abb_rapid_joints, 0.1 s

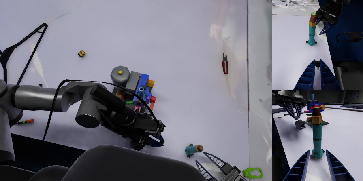R joints -18 -90 96 -100 -44 -70 -98, 196 -250 53, 57 80 -17, 81 -58 0, 39. L joints -56 55 -63 -127 87 40 110, 215 -82 110, -16 -80 -58, -98 8 15, 12. Camera 127 -17 776, 36 8 -93, 22 -98 0
T_ROB_R: MoveAbsJ [-17.8,-89.7,96.2,-100.4,-43.9,-70.0,-97.9], vmax, fine, tool0;
T_ROB_R: g_MoveTo 39.3;
T_ROB_L: MoveAbsJ [-56.0,55.0,-63.0,-127.1,87.0,40.3,109.6], vmax, fine, tool0;
T_ROB_L: g_MoveTo 11.7;

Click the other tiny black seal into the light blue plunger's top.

T_ROB_R: g_MoveTo 39.7;
T_ROB_L: MoveAbsJ [-49.0,59.9,-59.3,-129.7,90.5,32.1,115.9], vmax, fine, tool0;
T_ROB_L: g_MoveTo 0.0;
